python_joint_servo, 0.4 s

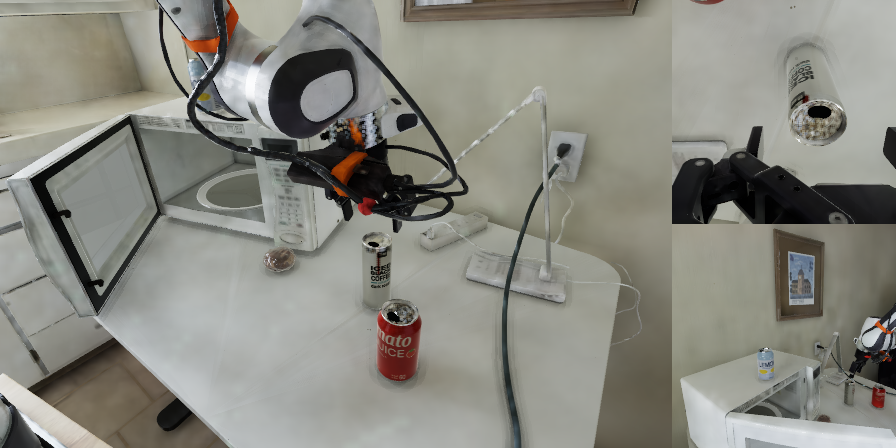R joints -48 5 28 -141 2 160 -19, 514 -180 192, 24 -3 -97, 7 100 -1, 88. Camera 10 -386 504, 76 42 -49, 46 -89 -5
arm.servo_j([-0.845, 0.084, 0.492, -2.456, 0.041, 2.795, -0.339])
arm.gripper.move(0.088)

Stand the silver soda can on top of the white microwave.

arm.servo_j([-0.847, 0.105, 0.495, -2.440, 0.056, 2.794, -0.356])
arm.gripper.move(0.089)
